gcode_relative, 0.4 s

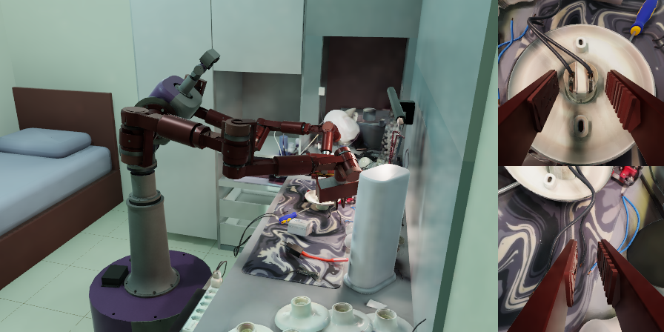R 802 -192 80, 7 54 -84, 96 18 20, 17. L 752 -46 64, -7 -69 -72, -99 11 0, 42. Base. Camera 623 -1656 754, -10 93 -34, 99 10 0

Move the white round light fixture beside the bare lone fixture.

T1 G91 G1 X-0.8 Y0.9 Z-5.8 A0.2 B-0.2 C0.7 S16.1
T2 G91 G1 X2.2 Y0.4 Z-2.0 A-0.3 B0.2 C0.3 S42.9
